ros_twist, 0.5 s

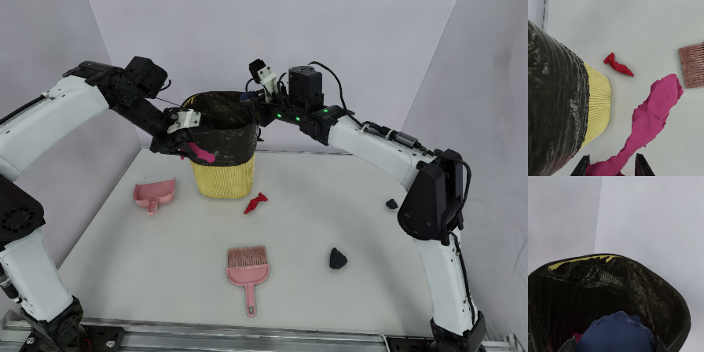R 489 41 375, 65 75 -14, 76 -63 16, 50. L 364 183 300, 29 -51 -81, -95 -3 -32, 33. Camera -161 -12 682, 75 1 -66, 3 -100 2

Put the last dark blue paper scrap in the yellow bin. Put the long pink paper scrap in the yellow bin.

right_twist: {linear: {x: 0.027, y: 0.071, z: -0.041}, angular: {x: 0.14, y: 0.07, z: -0.07}}
right_gripper: {position: 0.009}
left_twist: {linear: {x: 0.215, y: 0.024, z: 0.153}, angular: {x: -0.87, y: -0.20, z: 0.70}}
left_gripper: {position: 0.000}
